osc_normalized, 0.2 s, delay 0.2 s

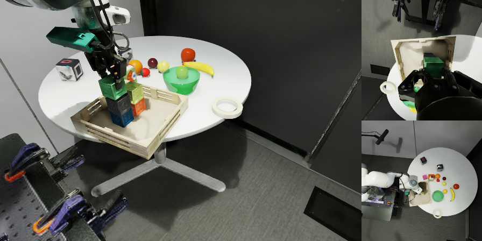R 464 79 161, 0 0 -100, -19 98 0, 48. Camera 190 -440 483, 57 50 -65, 65 -76 -1

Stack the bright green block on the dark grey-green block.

[-0.002, 0.000, -0.002, 0.000, 0.000, 0.000, 0.80]
